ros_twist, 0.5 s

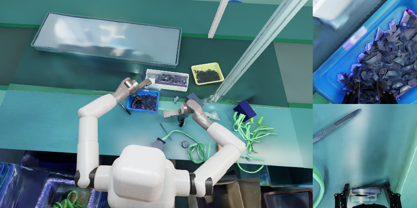R 408 -208 13, -1 8 -100, 100 9 -1, 70. L 547 113 21, 8 -8 -99, -71 -70 0, 34. Camera 23 -46 1250, 38 1 -93, 6 -100 1

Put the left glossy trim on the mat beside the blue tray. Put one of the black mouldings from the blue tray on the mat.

right_twist: {linear: {x: 0.001, y: 0.001, z: 0.008}, angular: {x: 0.01, y: -0.02, z: 0.00}}
right_gripper: {position: 0.051}
left_twist: {linear: {x: -0.001, y: 0.000, z: 0.007}, angular: {x: -0.02, y: 0.01, z: -0.01}}
left_gripper: {position: 0.016}
